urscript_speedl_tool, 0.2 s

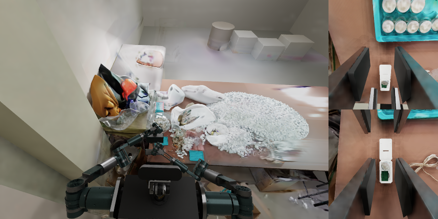R -49 1246 577, 0 89 46, 100 0 0, 20. L -52 1249 636, 0 99 -13, 100 0 1, 26. Camera 1278, 2 75 66, 100 -3 0

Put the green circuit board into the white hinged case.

speedl(in_tool([0.000, 0.000, 0.000, 0.00, 0.00, 0.00]), a=5) # right
rq_move(170) # right
speedl(in_tool([0.000, 0.000, 0.000, 0.00, 0.00, 0.00]), a=5) # left
rq_move(176) # left
